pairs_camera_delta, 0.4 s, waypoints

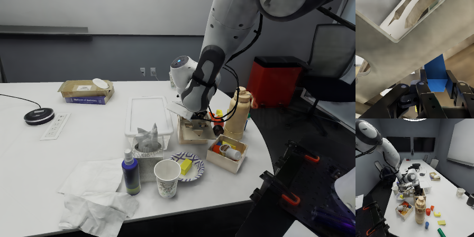R 94 3 931, 26 59 76, -74 -39 55, 30. Camera 605, 4 -83 -56

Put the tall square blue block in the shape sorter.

position x=-2 y=+1 z=+5 rotation rx=+0.8 ry=-1.8 rz=-0.5 grip=-30
